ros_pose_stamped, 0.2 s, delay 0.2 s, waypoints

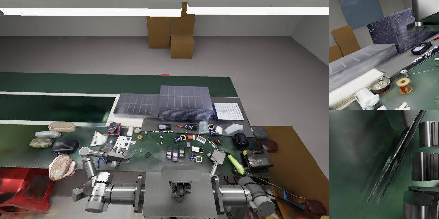R 344 -393 -7, 15 -11 -98, -49 85 -17, 5, tips -60 -80 123, -61 -96 121, -32 -99 104, -5 -90 64. L 362 426 119, 94 0 -35, 0 -100 1, 129, tips -62 47 147, -95 192 126, -74 219 119, -11 105 32. Camera -84 59 1220, 62 1 -78, 1 -100 -1
right_pose: {position: {x: 0.3441, y: -0.3932, z: -0.0067}, orientation: {x: -0.262, y: 0.961, z: -0.072, w: 0.057}}
right_gripper: {position: 0.0054}
right_thumb: {thumb_x: -0.0597, thumb_y: -0.0804, thumb_z: 0.1234}
right_index: {index_x: -0.0606, index_y: -0.0963, index_z: 0.1206}
right_middle: {middle_x: -0.0324, middle_y: -0.0986, middle_z: 0.1036}
right_ring: {ring_x: -0.0055, ring_y: -0.0899, ring_z: 0.0640}
left_pose: {position: {x: 0.3621, y: 0.4262, z: 0.1193}, orientation: {x: 0.820, y: 0.005, z: 0.572, w: 0.005}}
left_gripper: {position: 0.1290}
left_thumb: {thumb_x: -0.0618, thumb_y: 0.0470, thumb_z: 0.1467}
left_index: {index_x: -0.0947, index_y: 0.1919, index_z: 0.1261}
left_middle: {middle_x: -0.0736, middle_y: 0.2186, middle_z: 0.1191}
left_ring: {ring_x: -0.0110, ring_y: 0.1048, ring_z: 0.0323}

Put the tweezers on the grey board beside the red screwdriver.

right_pose: {position: {x: 0.3442, y: -0.3923, z: 0.0037}, orientation: {x: -0.263, y: 0.960, z: -0.070, w: 0.062}}
right_gripper: {position: 0.0033}
right_thumb: {thumb_x: -0.0600, thumb_y: -0.0803, thumb_z: 0.1234}
right_index: {index_x: -0.0607, index_y: -0.0966, index_z: 0.1209}
right_middle: {middle_x: -0.0322, middle_y: -0.0979, middle_z: 0.1026}
right_ring: {ring_x: -0.0055, ring_y: -0.0898, ring_z: 0.0638}
left_thumb: {thumb_x: -0.0617, thumb_y: 0.0470, thumb_z: 0.1466}
